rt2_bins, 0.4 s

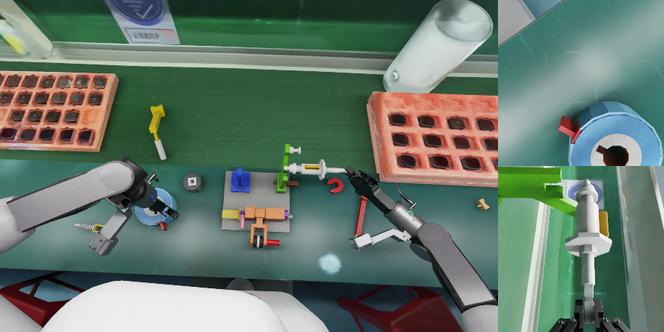R 371 -292 172, 71 70 0, 0 -1 100, 10. L 270 221 86, 1 1 -100, 54 84 1, 70. Camera 142 -32 841, 33 1 -94, 4 -100 0

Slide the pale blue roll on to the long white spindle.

0 128 128 128 128 128 128 255 120 135 117 126 130 126 1
